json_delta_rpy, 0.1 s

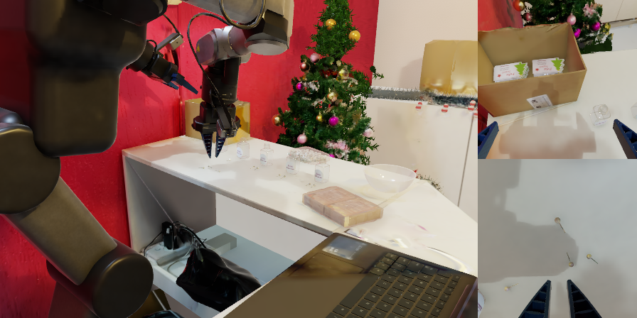R 384 38 38, 7 19 -98, -90 43 2, 15. L 441 214 184, 81 -13 -58, -16 -99 0, 101. Camera -386 -770 383, 70 65 -31, 68 -73 0

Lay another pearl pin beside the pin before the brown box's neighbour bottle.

{"right": {"position": {"x": -2.6, "y": -0.4, "z": -3.2}, "rotation": {"roll": -0.4, "pitch": -0.2, "yaw": 2.4}, "grip": 0.15}}
